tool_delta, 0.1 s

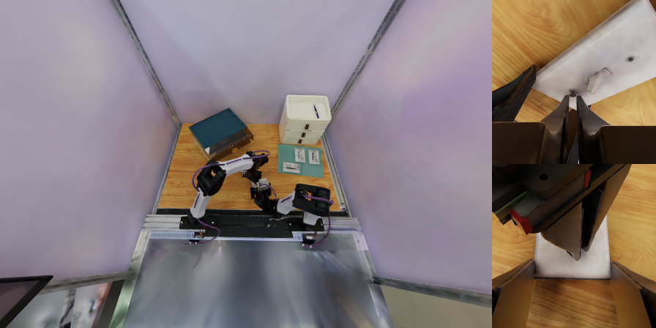R 71 927 371, -24 32 91, 97 -1 26, 70. L 65 913 393, 2 100 -3, 51 2 86, 5. Camera 954, 0 86 50, 100 0 0

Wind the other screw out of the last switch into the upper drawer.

R500500500500500500486 L503498483500504495495
